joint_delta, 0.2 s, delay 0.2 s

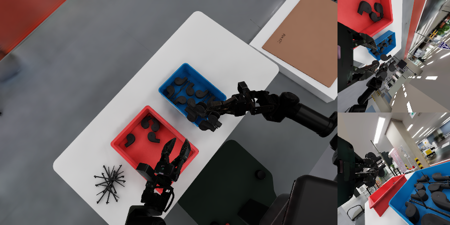R joints 14 -34 -2 -110 -161 31 -27, 439 -138 225, 64 76 -10, -47 29 -83, 3. L joints -19 41 -16 -114 80 56 -15, 435 22 240, 29 -91 -30, -67 -41 62, 54. Camera 401 112 1098, 16 -16 -97, -75 -66 -2

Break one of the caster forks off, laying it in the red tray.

R565562479426451419460497 L460448438528459490496501
